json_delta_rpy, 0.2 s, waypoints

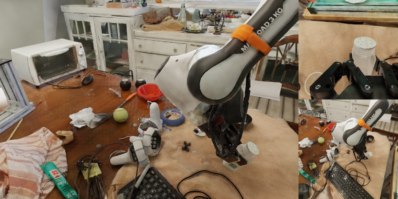R 354 57 101, -68 -20 -71, -16 98 -12, 44. Camera 371 526 523, 46 -73 -51, -85 -52 -2

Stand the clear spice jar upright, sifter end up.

{"arm": {"position": {"x": -22.3, "y": -1.9, "z": 5.0}, "rotation": {"roll": 0.2, "pitch": 18.7, "yaw": 5.1}, "grip": 0.03}}
